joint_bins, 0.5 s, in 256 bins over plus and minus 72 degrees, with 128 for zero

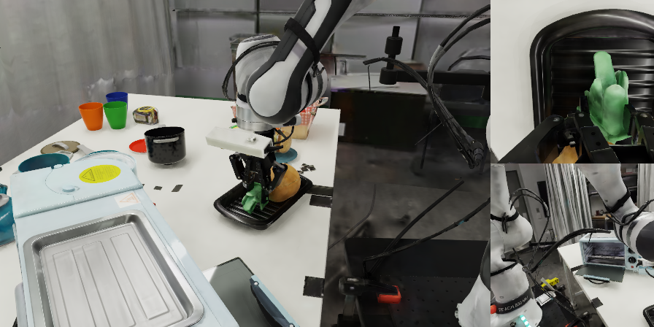R joints -63 20 21 -135 -15 152 91, 385 -329 41, -2 2 -100, 85 -52 -2, 35. Camera 374 464 520, 4 -89 -45, -100 -5 0

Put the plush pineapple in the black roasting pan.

129 128 127 128 128 129 128 0
